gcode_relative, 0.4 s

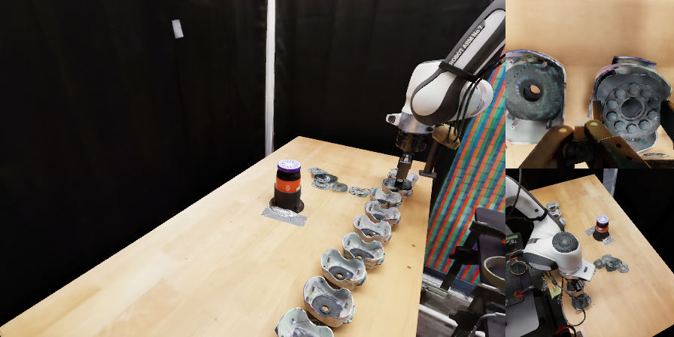R 413 -163 53, -2 0 -100, -11 99 1, 53. Camera 338 646 442, 57 -68 -46, -77 -64 0

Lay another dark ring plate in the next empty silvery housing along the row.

G91 G1 X-2.6 Y0.9 Z-6.9 A-0.1 B0.0 C-0.1 S39.5
